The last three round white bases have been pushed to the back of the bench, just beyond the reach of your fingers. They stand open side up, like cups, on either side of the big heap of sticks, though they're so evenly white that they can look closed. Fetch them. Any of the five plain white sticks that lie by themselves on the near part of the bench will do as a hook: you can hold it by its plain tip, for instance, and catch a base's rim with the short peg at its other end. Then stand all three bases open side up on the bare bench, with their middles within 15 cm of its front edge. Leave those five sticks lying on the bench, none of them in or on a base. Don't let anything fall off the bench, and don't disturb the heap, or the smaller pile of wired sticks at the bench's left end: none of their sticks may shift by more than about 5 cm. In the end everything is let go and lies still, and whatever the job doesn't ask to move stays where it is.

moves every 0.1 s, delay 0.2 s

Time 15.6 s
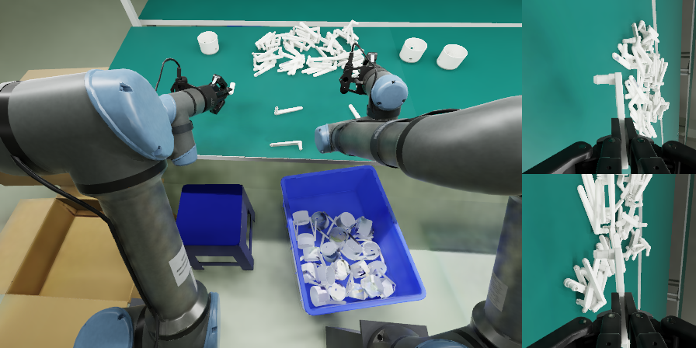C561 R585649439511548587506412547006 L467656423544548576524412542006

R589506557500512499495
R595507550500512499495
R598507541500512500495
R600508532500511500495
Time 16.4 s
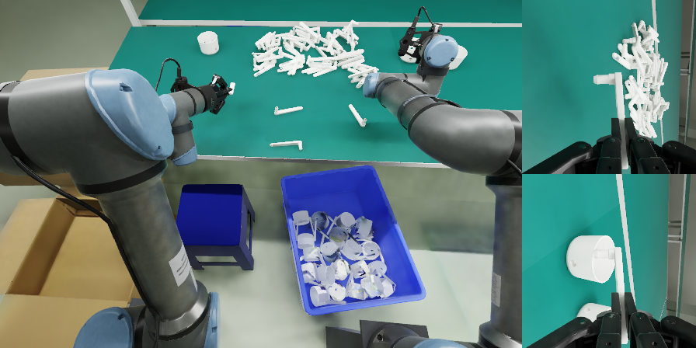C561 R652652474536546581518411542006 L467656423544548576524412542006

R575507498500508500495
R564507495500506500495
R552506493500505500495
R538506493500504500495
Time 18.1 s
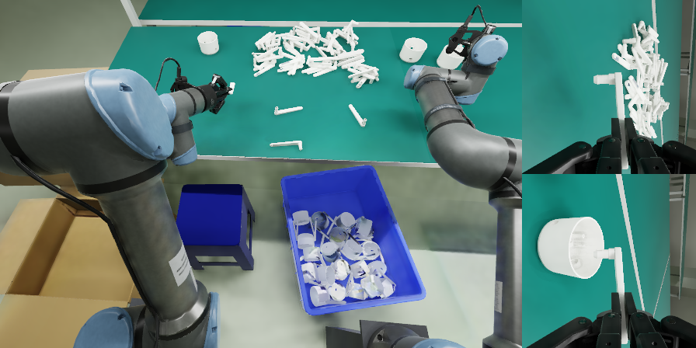C561 R696656472548546575525411538006 L467656424544548576524412542006

R500515500 L495502514500498500495
R500516500 L495501516500497500495
R500516500 L496501516
R500514500 L497502512
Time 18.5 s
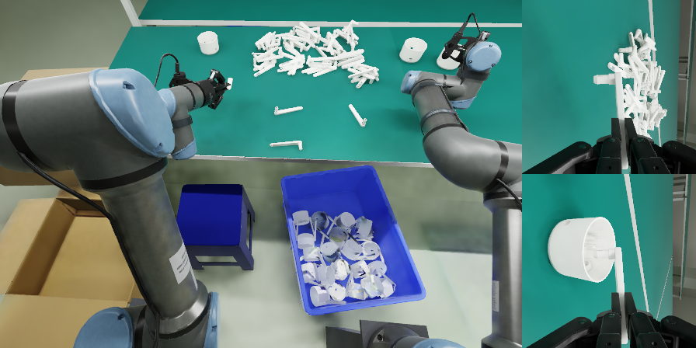C561 R696661473548546575525411538006 L465655429542548577523412542006

R499508495 L497502511500499500495
R497503489 L496502512500498500495
R496502486 L495502514
R496497486 L496502514499498500495
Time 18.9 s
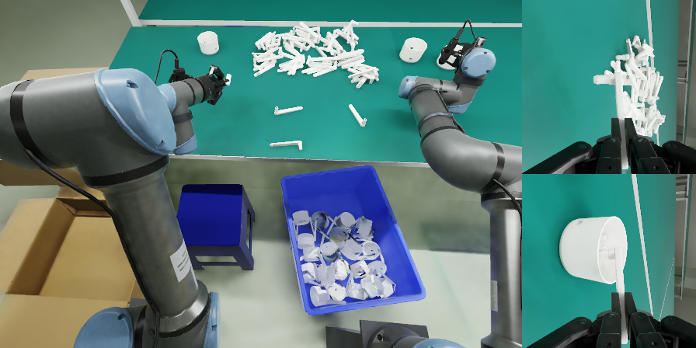C561 R695666472548546575525411538006 L464655434541548578522412542006

R495496486499501500495 L496502514
R494495485 L495502514500498500495
R494494485498500501495 L496503514500498500495
R495495485 L496502514
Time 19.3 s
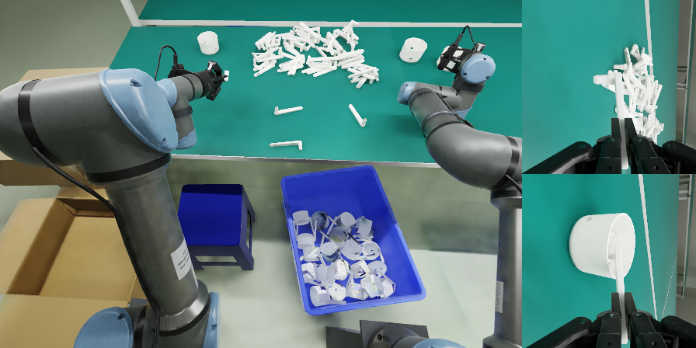C561 R694667467548547574525412539006 L462655439539548579521412543006

R495495485499500502495 L496502515500498500495
R496495485 L496502514
R496495487 L496503512500498500495
R496495487499500500495 L497502512
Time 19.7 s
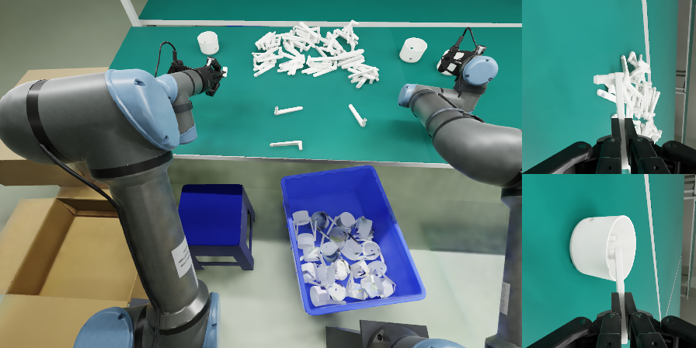C561 R691667461547549573526413541006 L460655444537547580520412543006

R495495487 L496502513500498500495
R494495485498500501495 L496502515
R494495485 L496503514500498500495
R495495485499500501495 L496502514500498500495
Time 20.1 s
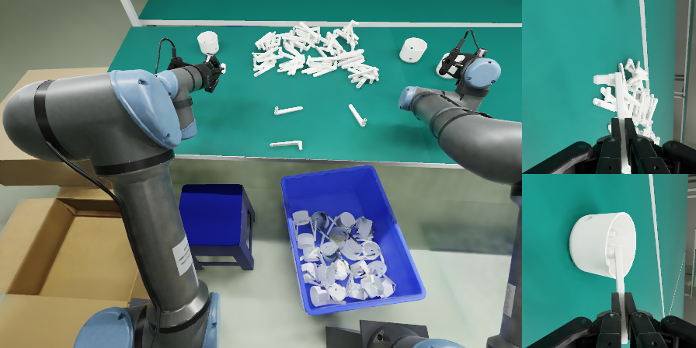C561 R690666456547550572527414542006 L459654449536547581519412543006

R495496485499500501495 L495502514500497500495
R494495485 L496502515
R495496487499501501495 L497503512
R495496488 L497503512499499500495
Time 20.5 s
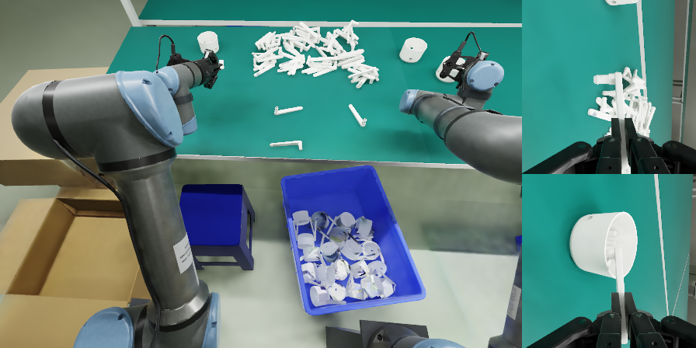C561 R688666450547552571528415544006 L457654454533547582518412543006

R495496487 L497503512
R494496485 L496502514500498500495
R494496485 L496502514
R495496486 L496502513500498500495
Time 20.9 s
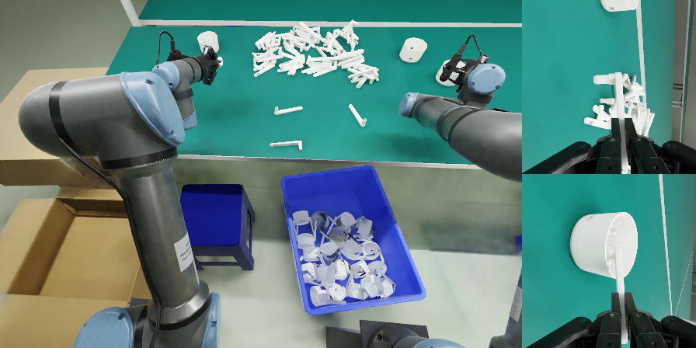C561 R686666445547553570529415545006 L455654458532547582517412544006

R495496485 L496502514
R494496485 L495503513500497500495
R494497485 L496503514
R494497486 L496503513500497500495
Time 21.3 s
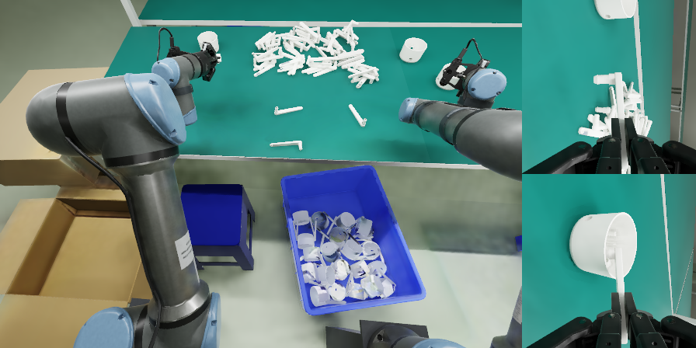C561 R684666440547553570529415545006 L454654463531547583516412544006

R495496486 L497502514
R494496485 L496503514
R494496485 L497503514
R494497485 L496504514
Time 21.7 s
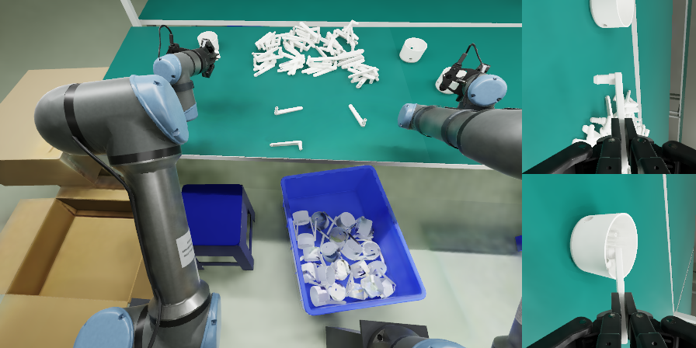C561 R682666434547553570529415545006 L452653468528546584515411544006

R494497485 L496503514500499500495
R494497485 L495503514
R495496486 L495503513
R495497486 L496504513499499500495
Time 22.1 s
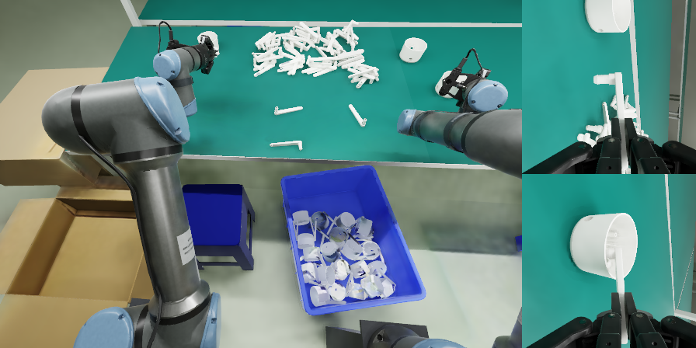C561 R680666429547553570529415545006 L451653473528546584515411544006

R495497485 L495504514
R494497485 L495503514
R494496485 L496503514500499500495
R494497485500501500495 L496503514
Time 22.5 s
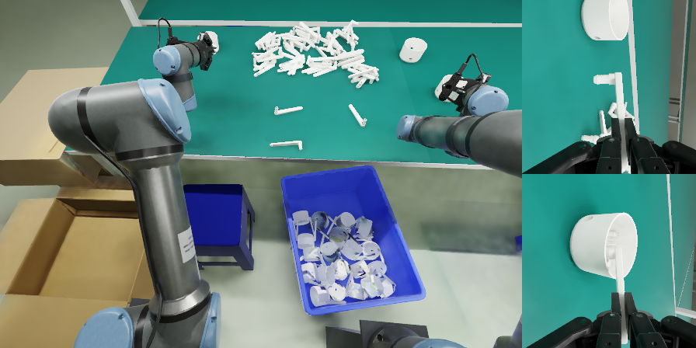C561 R678666423547553570529415545006 L449653478527547584514412544006

R494497485 L496504514
R494497485 L496504514
R494496486 L496504513500499500495
R495497486 L496504513
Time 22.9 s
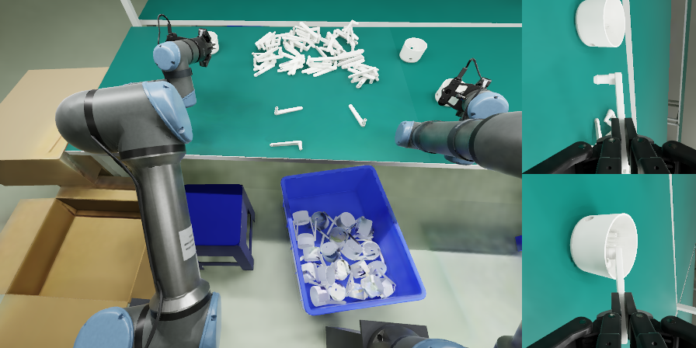C561 R675666418547554570530416545006 L447653483526546585514411544006

R495497486 L496504512
R495497485 L497504511499499500495
R494497485 L496503511
R494497485 L496503511
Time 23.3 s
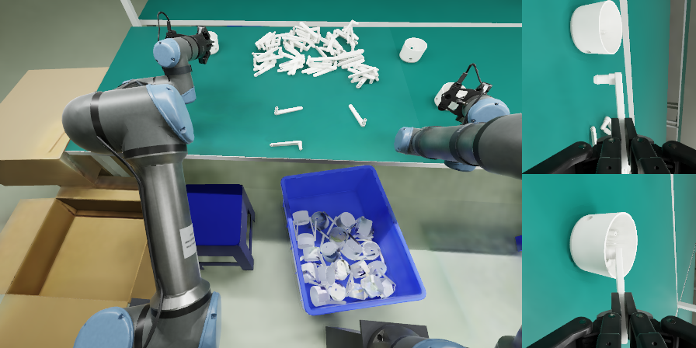C561 R673666412547554570530416545006 L446653488525546585513411544006

R494497485 L497504512500499500495
R494497486 L496504511
R494497486 L497504509
R494498486501501500495 L498503508
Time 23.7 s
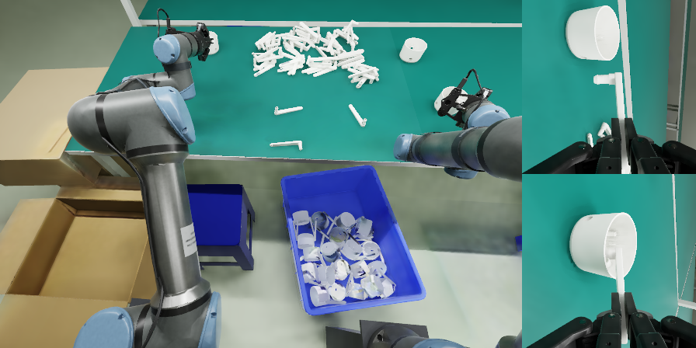C561 R671666407547554570530416545006 L444653492524546585513411545006

R495497485 L498504507500499500495
R495497485 L497504507
R495497485 L497504507
R494498485 L498503507500499500495
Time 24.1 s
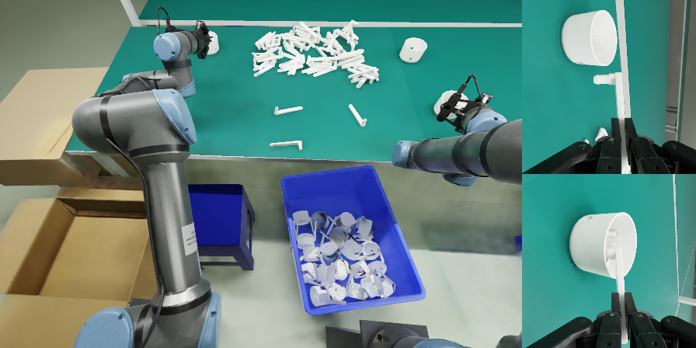C561 R669666401548553570530415544006 L443653494524546586512411544006

R494498485 L498504507
R494497486 L498504507
R494497486 L499504507
R494497486 L499504507499499500495
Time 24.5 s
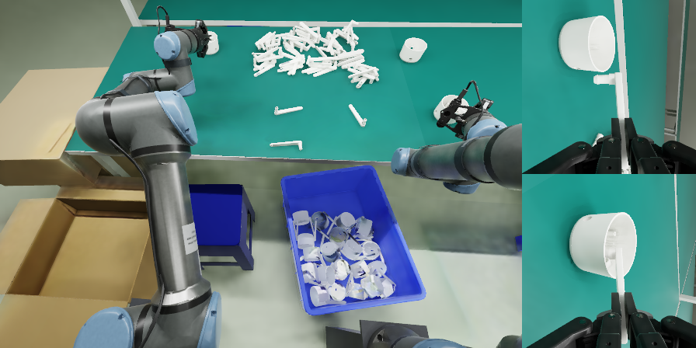C561 R667666396548553570530415544006 L442653497522546586512411544006

R494498485 L498504507
R495498485 L498504507500498500495
R495498485 L499504507
R495497485 L499504507
